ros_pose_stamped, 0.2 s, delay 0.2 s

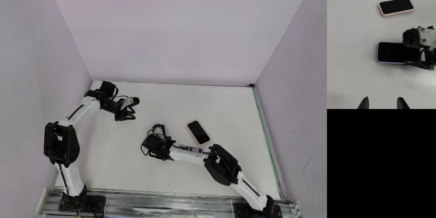R 334 61 18, 67 8 -73, -19 98 -6, 75. L 403 203 168, 10 -69 -71, -97 -22 7, 35. Camera -117 17 992, 56 3 -83, 5 -100 0
right_pose: {position: {x: 0.3340, y: 0.0610, z: 0.0185}, orientation: {x: -0.100, y: 0.926, z: 0.005, w: 0.364}}
right_gripper: {position: 0.0752}
left_pose: {position: {x: 0.4027, y: 0.2027, z: 0.1678}, orientation: {x: 0.730, y: -0.569, z: 0.274, w: 0.262}}
left_gripper: {position: 0.0352}

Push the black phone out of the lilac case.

right_pose: {position: {x: 0.3456, y: 0.0617, z: 0.0609}, orientation: {x: -0.139, y: 0.900, z: 0.084, w: 0.403}}
right_gripper: {position: 0.0342}
left_pose: {position: {x: 0.4085, y: 0.1975, z: 0.2058}, orientation: {x: 0.681, y: -0.571, z: 0.337, w: 0.312}}
left_gripper: {position: 0.0348}
